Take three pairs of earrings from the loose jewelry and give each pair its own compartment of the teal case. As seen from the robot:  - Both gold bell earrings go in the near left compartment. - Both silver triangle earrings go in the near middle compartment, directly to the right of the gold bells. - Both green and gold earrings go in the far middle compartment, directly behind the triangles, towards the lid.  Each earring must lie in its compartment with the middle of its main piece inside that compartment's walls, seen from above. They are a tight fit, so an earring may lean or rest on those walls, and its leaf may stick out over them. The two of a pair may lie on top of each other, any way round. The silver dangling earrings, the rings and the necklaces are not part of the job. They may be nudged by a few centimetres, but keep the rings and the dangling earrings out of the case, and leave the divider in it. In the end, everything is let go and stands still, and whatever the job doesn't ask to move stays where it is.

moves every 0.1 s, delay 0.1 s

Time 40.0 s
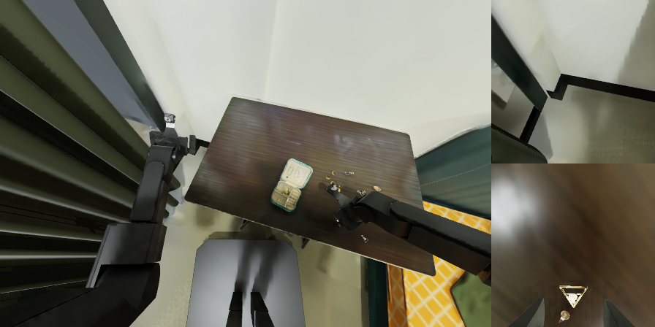C561 R586657277500600501583500555035e634563234 L436630348490555583599517501099e431606230

R497510497
R496510496
R497508497
R497506497
R497505497
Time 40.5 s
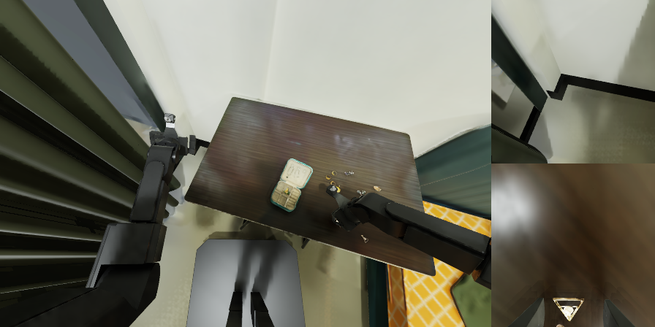C561 R586660277500600501584500555035e633565234 L436630348490555583599517501099e431606230

R497505497
R497505497
R497504497
R497503498
R496502497499500500495
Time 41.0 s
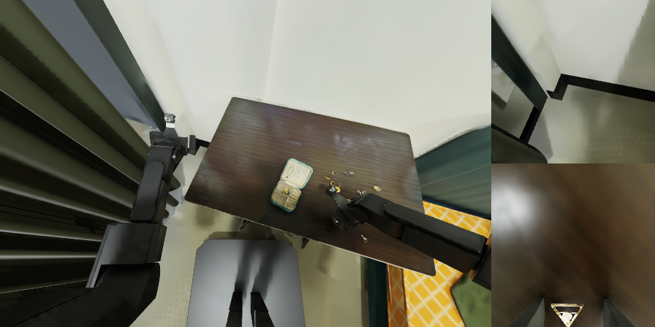C561 R587661277500600501584499555035e632565235 L436630348490555583599517501099e431606230

R496502497499500500495
R495502498500500501495
R497502498500500501495
R498502498500500501495
R498502498500501500495
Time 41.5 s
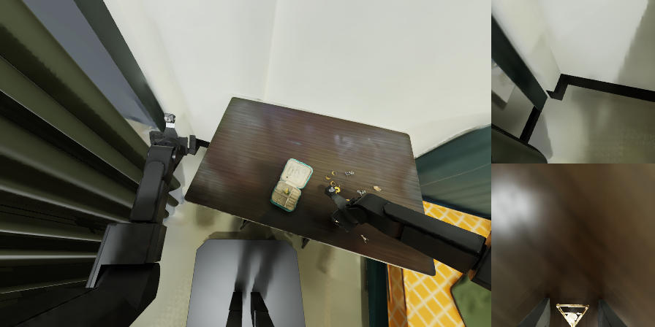C561 R582665280499600500583500556026e629570238 L433634350490555583599517501099e428610233

R499502499500501500495
R500502499500501500495
R501502499500501500495
R501502499500501500495
R501502499500501499495
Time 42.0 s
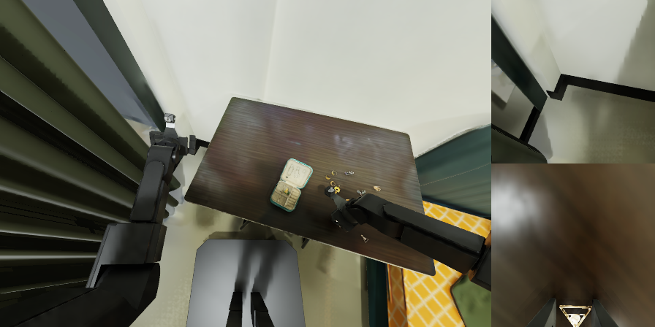C561 R582665280499600500583501556019e629570238 L433634350490555583599517501099e428610233

R501502499500502499495
R501502499500501500495
R502502500500501500495
R502502500500501500509
R502502499
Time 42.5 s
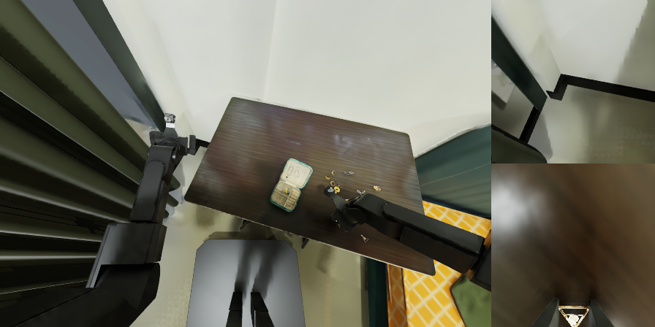C561 R582665280499600500583500556018e629570238 L433634350490555583599517501099e428610233

R502502499
R502502499
R502502499
R502493499
R502484499
R498471500502509500500
R494459503504516501500
